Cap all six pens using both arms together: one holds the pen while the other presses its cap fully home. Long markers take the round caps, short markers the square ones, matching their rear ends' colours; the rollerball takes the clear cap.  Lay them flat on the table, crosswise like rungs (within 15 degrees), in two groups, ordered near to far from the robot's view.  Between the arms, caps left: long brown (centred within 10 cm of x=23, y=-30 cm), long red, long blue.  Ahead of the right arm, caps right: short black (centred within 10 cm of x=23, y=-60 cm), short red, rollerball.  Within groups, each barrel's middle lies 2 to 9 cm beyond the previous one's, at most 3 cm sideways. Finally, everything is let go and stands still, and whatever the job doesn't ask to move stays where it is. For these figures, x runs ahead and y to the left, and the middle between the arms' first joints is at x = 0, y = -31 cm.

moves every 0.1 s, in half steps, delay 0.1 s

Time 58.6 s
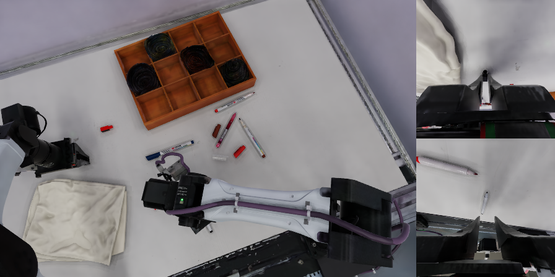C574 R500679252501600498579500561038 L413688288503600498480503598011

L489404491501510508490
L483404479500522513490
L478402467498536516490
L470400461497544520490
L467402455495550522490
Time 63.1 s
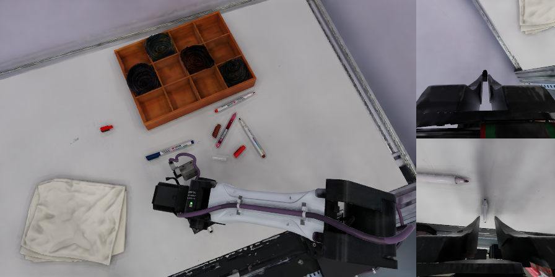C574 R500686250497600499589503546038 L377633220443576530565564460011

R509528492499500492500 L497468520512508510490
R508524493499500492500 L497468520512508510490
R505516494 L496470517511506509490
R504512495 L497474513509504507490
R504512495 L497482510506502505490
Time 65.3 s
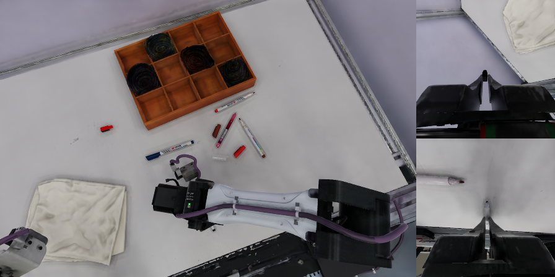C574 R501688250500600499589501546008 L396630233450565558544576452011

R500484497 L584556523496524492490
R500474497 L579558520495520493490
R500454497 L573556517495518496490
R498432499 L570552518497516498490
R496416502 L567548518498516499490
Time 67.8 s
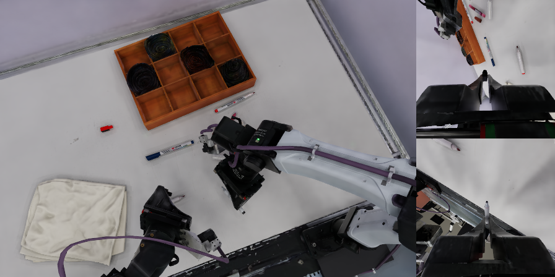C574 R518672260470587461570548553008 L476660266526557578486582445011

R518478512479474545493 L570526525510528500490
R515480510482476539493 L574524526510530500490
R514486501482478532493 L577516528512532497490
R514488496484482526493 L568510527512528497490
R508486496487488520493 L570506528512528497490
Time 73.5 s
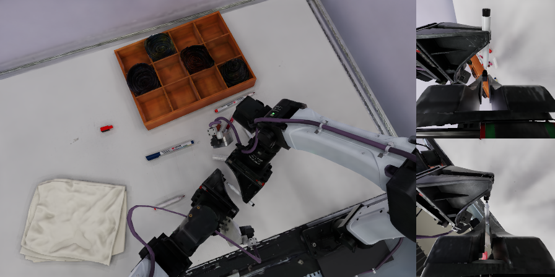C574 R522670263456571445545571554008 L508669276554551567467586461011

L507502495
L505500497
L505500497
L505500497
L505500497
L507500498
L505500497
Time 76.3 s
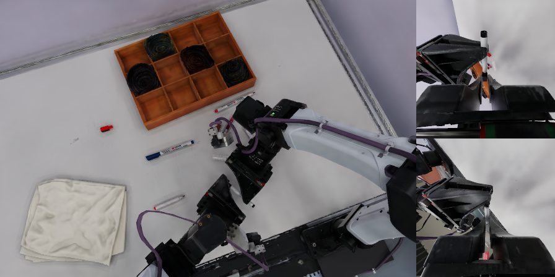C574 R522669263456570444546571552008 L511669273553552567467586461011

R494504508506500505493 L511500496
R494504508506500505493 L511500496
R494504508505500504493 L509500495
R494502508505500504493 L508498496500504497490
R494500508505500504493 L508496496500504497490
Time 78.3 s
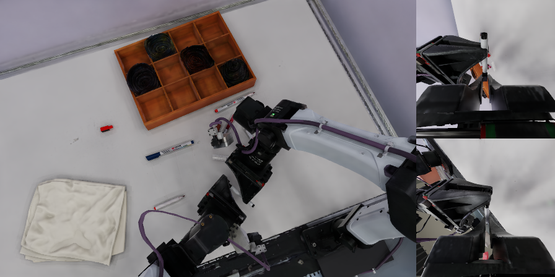C574 R522670263456570444546571553008 L511670273553553567466585460011

R465496534516502518493 L540496473496520492490
R473498527512502514493 L532496479497514495490
R479498519510502510493 L522496485498510496490
R483498517508500509493 L520496488498508496490
R487498513505500507493 L515496491500506497490
R491498508503500505493 L509498495500504497490
R495498503503500502493 L505496497501502498490
R500498500500500500493 L500498500502500501490
hold
R502498497498500499493 L496498502502498501490
R505498494497500498493 L493498505502496501490
R505500494 L493498505
R505498494 L495498503
R505498494 L495498503
R505498494 L495498503
R505500494 L495498503
R505498494 L495498503
R504498495 L495498503
R504498495 L495498503
R504498495 L495498503
R504498495 L495498503
R504498495 L495498503
R504500495 L495498503
R504500495 L495498503
R502500497 L496498502502498501532
R501500498500500500493 L499498502500500500532
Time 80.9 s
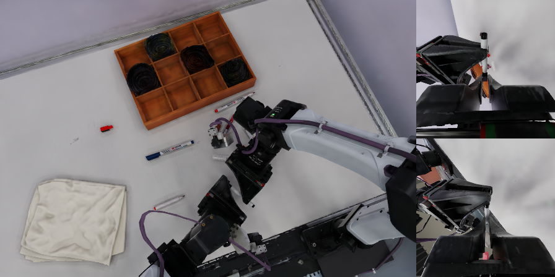C574 R522670263455570444546571553008 L512670273552553567466585460013

R501500498 L499498502500500500528
R506494489494500498493 L483510505
R507492485491500495493 L458504498498494506500
R508490483490500497493 L441492491498494506500
R513490487488508493493 L443494491498496506500
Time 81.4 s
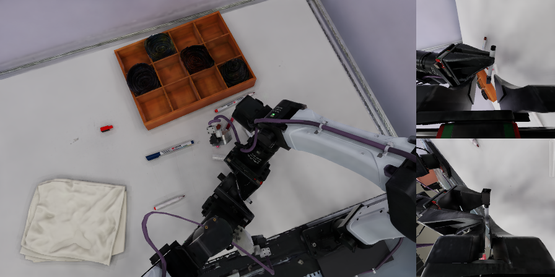C574 R520671265454572448545569556008 L514667272555550567468587462042

R520488491486516489493 L451510491495496509500
R534488496484528482493 L458538495492496514500
R544486502483540476493 L459560493488496521500
R547484505481546472493 L443552488488494521500
R547486505483550471493 L428544484488494521500
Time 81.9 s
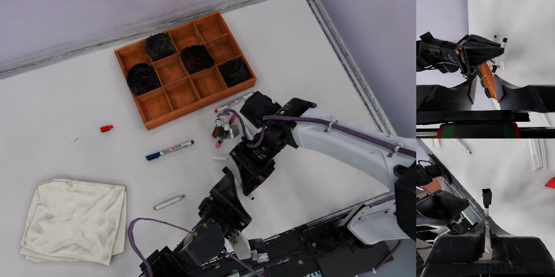C574 R523671268450574454554568550008 L513660271558544568473590465042

R547490505480550471493 L428534488479492519500
R549494503478552470493 L443514498473490517500
R549494503478552470493 L463520511463486517500
R546496503478552470493 L478530521452482518500
R547496502478552470493 L484542523445478517500
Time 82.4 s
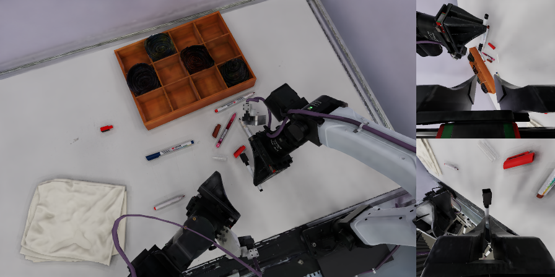C574 R530671275448579468575560528008 L506659272553553566470584456042

R547496502478552470493 L481564518438478522500
R547500502478552470493 L474578510434476524500
R547500502477552471493 L472578506433476523500
R547502499477552471493 L472574506434476522500
R548504497477552471493 L471570505434476522500
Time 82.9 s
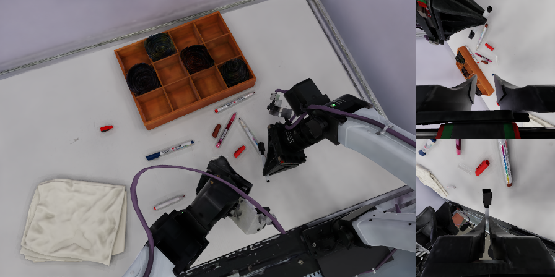C574 R537671281451585482586550501008 L509661280543572554471568432042

R548504497477552471493 L470572502434476522500
R549506496477554471493 L470572499434476522500
R549506496476554473493 L470574496434476522500
R549508493476554473493 L469572493433476523500
R548510495476554473493 L468570489434476522500
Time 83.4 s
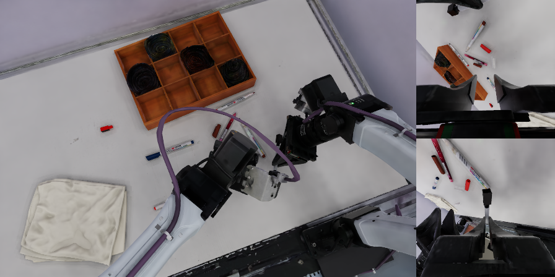C574 R545671287458591494588539471008 L512666288534587536478544413042

R547510492474554472493 L466568485434478522500
R549512493474554472493 L463566478435478520500
R550512492474554472493 L465564477437480521500
R550512492476554473493 L463558470444482519500
R549512490476556473493 L459550465449486518500
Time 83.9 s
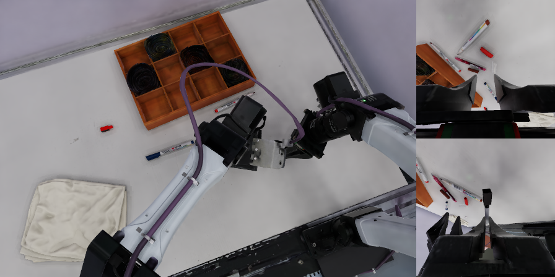C574 R551673293469595502578527444008 L514673295527595516486520403042

R549512490476556473493 L457540455458490517500
R549514490476556473493 L460528458468492515500
R550514492476556473493 L461524459474494513500
R552516493474556472493 L463524466478496511500
R550518492474554472493 L467524471481496511500
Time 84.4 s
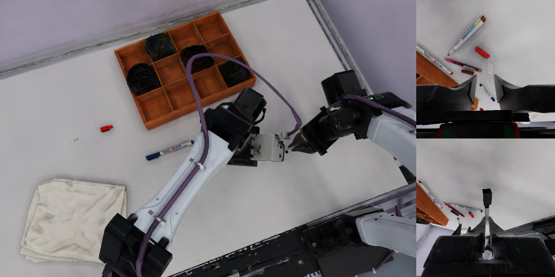C574 R558675298482598508559517421008 L513675294523597505489508401042

R549522493473554473493 L468524472481496511500
R538532487476542478493 L470522473483496509500
R531538481477530484493 L476520478485496509500
R522532476479518488493 L484516485489498507500
R515536471479512491493 L493510489495500503500
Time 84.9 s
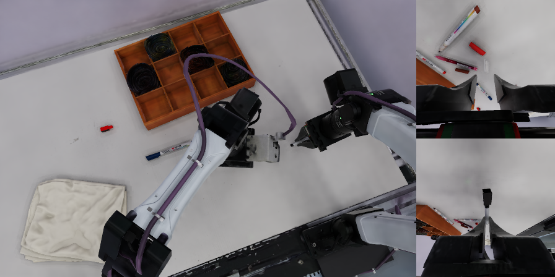C574 R564678301493599507539509409008 L510677291520598500491502400042

R515540466481508492493 L499504494
R513540462481506492493 L503498500
R513536462479506494493 L503496502
R512534466479504494493 L505494504
R510534465479504494493 L505494504
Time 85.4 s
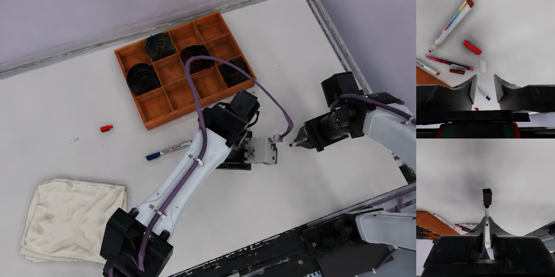C574 R564682302494600508537509407008 L509679290518598497491498400042

R512532463479504494493 L505494504
R511530460479504494493 L503494502
R511528460479504494493 L503492502
R511526460479504494493 L503492502
R511522460479502494493 L503492502
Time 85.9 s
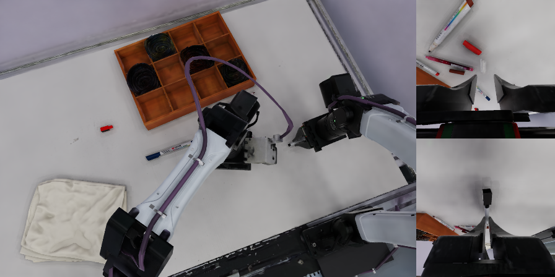C574 R564684302494600508536510407008 L509679290518598497491498400042

R511520460479502494493 L503492502
R512518459478502493493 L502492501
R512518459478502493493 L500492503
R512516459479502494493 L500492503
R509510463483502496493 L500494503
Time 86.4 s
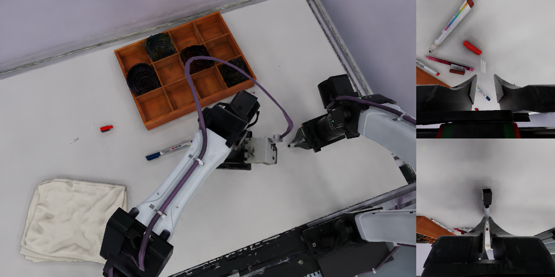C574 R564686302495600506536507407008 L509679290518598497491499400042

R505504471487502497493 L502492501
R504500483491502498493 L502494501
R502500491 L502494501
L502494501
L500494503
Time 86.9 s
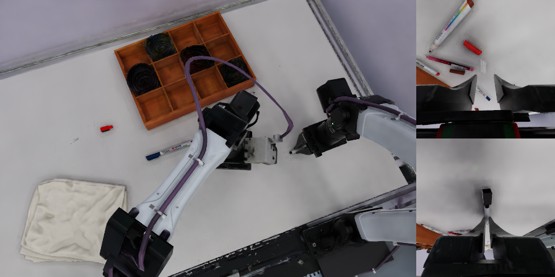C574 R566687297497600499535500406008 L509679290519598497491499400042

R499498504 L500496503
R499498504
R499498504
R499498504
R499498504
R499498504
R499498504
R499498504
R499498504
R499498504
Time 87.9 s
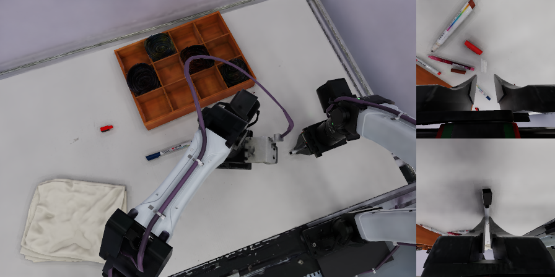C574 R566687297497600499535500406008 L509678290519598498491499400042

R499498504
R499498504
R499498504502500501514 L501502498499500502493
R499498504502500501514 L500502497499500502493
R499498504502500501513 L498502499500500500495
R499498504 L495508496
L495508496
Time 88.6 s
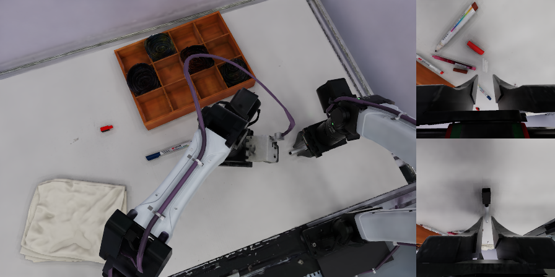C574 R566687297497600499535500406021 L509677291520598499491501400036

L498508493
L497506495
L497504495
L497502498
R499486502
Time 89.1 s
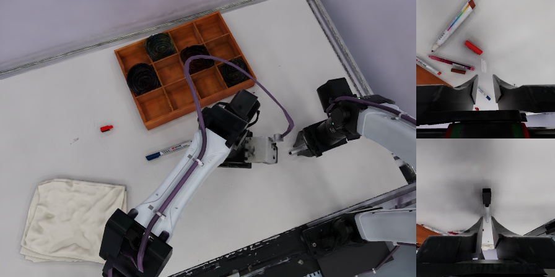C574 R566687297497600499535500406021 L509678290519598497491499400036

R499474502 L503496502
R492450507503496500500 L503496502
R485434506503492500500 L503496502
R467432519507482498500 L499504504
R449440528511474496500 L499510504
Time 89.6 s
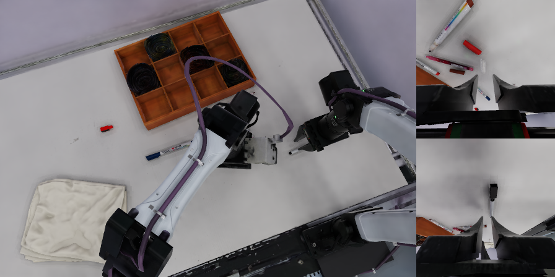C574 R565681301497600501535502406021 L509679290519598497491499400036

R443456526509470495500 L496516505
R443472529511468493500 L498522503
R445484533509468489500 L496528505500502500500
R449490531509468489500 L495528506
R443490539512466489500 L497526507
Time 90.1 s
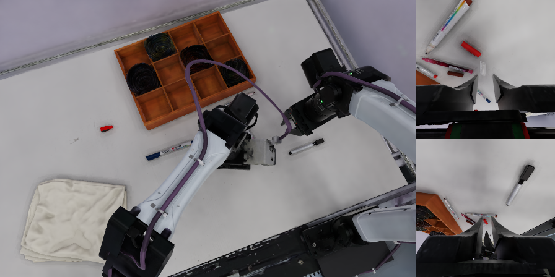C574 R553672310496599510550511414021 L509682290519598497491499400036

R442490543516464490500 L496528505
R448492543515466491500 L495528503
R448496543515466491500 L495528503
R452500541515470491500 L495524503
R455502541516472493500 L495524503
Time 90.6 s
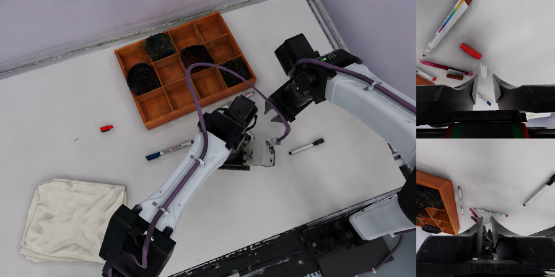C574 R542670319497599517565515425021 L509684290519598498490500400036

R458502533515474494500 L493526502
R468500528512478494500 L492524501
R472500526512480494500 L493522502
R474500523512482494500 L492522501
R475502518511484496500 L493524499
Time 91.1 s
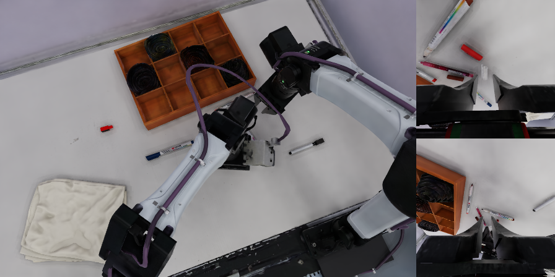C574 R536670324497598521573517433021 L509685290520598499490501400036

R475502518511486496500 L493524499
R477502520511486496500 L491524498
R475502521511486496500 L493524499
R479502517510488498500 L491524498
R483500512508490496500 L493522499
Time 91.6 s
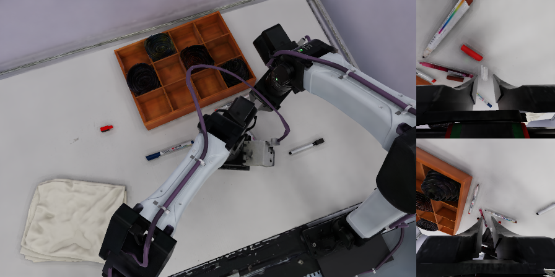C574 R534671326497597523576518437021 L509686290520598499490501400036

R487500507507492498500 L493520499
R488500506507492498500 L493520499
R489500504507492498500 L493520499
R489502504507492498500 L493520499
R489502504504494498500 L493518499
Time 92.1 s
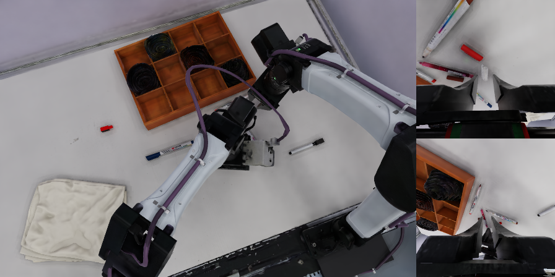C574 R533670327496597525577518439021 L509686291520598499490501400036

R493502502 L495518496
L498518496
L499516494
L500510497
L500504497
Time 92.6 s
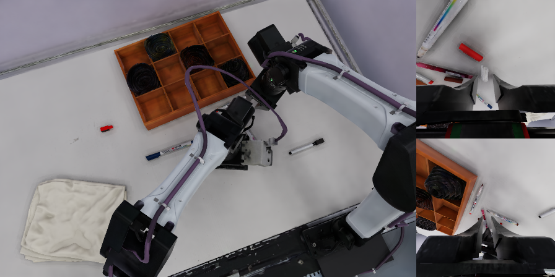C574 R532671327497596526579519441021 L508688291519598498490500400036

L500504497
L500504497
L500504497
L500504497
L500504497
L500504497
L500504497
L500504497
L500504497
L501504498500500500464
L500504497500500500464
L500504497499500502478
L500504497499500502485
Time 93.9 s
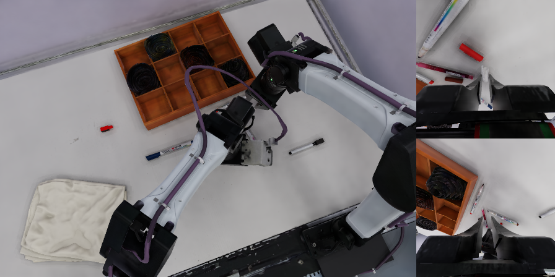C574 R532671328497596526579519441021 L508688291519598498490500400015

L500504497499500502485
L500504497499500502485
L500504497
L500504497
L500504497
L500504497
L500488497
L500472497
L500444497
L503414500
L512400507509506495490
L521400509516512490490
L525418504523520488490
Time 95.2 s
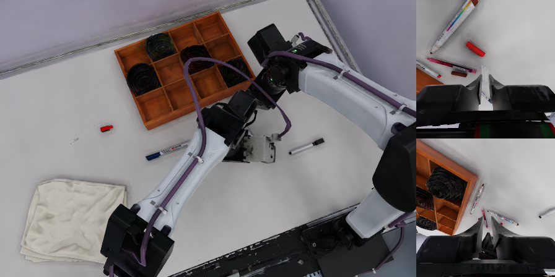C574 R532671328497596526579519441021 L509681292520598498490500401015

L532410508532526482490
L544402509544532477490
L557396518554536471490
R486500489500494500500 L562400522558536469490
R470500476500488500500 L564408526559536468490
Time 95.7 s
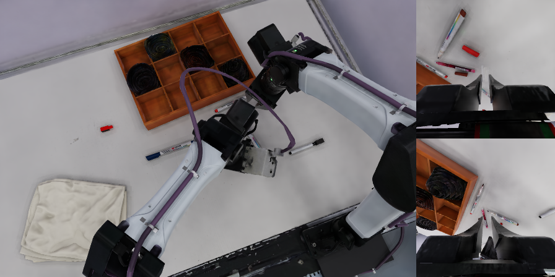C574 R532671328497596526579519441021 L510677289525597505475511404015

R450512460500482500500 L558420523558532469490
R438522450500478500500 L552426521555530470490
R443530452500478500500 L549426522550526473490
R457540461500482500500 L549424519554526471490
R470546471500488500500 L549426516554526471490
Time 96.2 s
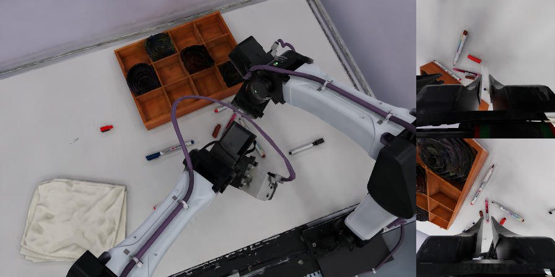C574 R522672320493596526585519451021 L514677286537591518460533414015

R479540481500492500500 L544428512548522475490
R486528489 L546426513550520473490
R494518495 L544426515547518473490
R500512497 L538432510544518474490
R502512494 L537430514543516475490
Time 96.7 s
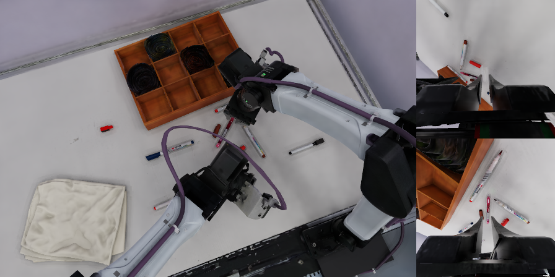C574 R518676318492596525587519455021 L516678283546584528453549427015

R502514494 L537428517540514476490
R502514494 L536430516537512479490
R502510494 L536430513535510479490
R500504497 L534430515532508479490
L532428518528506481490
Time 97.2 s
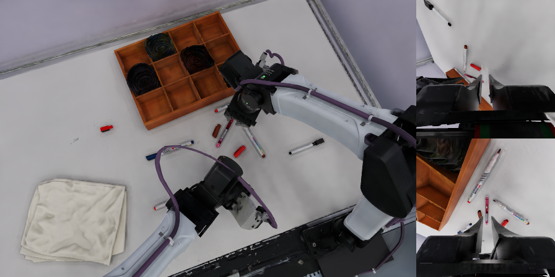C574 R519677317492597525587519455021 L517680280552579533450559437015

L531426522524504483490
L530424524521502483490
L528428520520502485490
L525430517517500485490
L523438516516500487490
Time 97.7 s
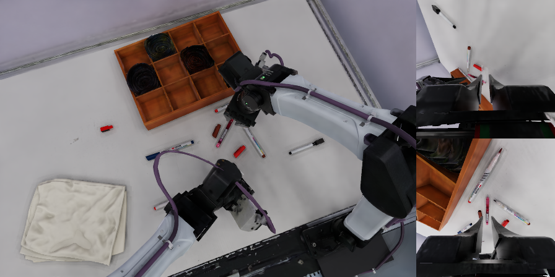C574 R518677317492596525587519455021 L518678281555575536451564441015

L516458512509500492490
L508480509
L502496507
L502500504
L499504502
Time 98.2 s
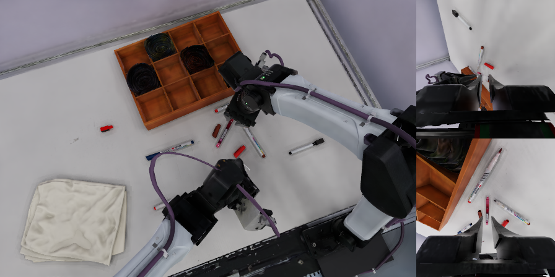C574 R518678317492596525587519455021 L521671283559570540454570446015

L497506500
L496508499
L497510498
L497510498
L497510498
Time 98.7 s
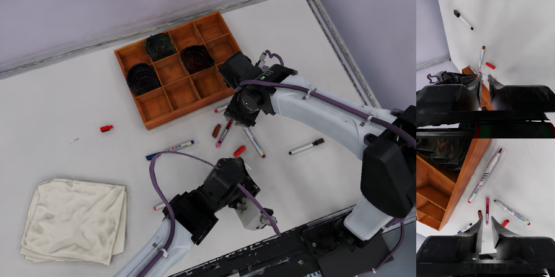C574 R518678317492596525587519455021 L521670283559569540454571446015

L497508500
L497508500
L497506500
R499502492 L497506500
R497504485 L499506502
R493508471 L499506502
R487506469502504501500
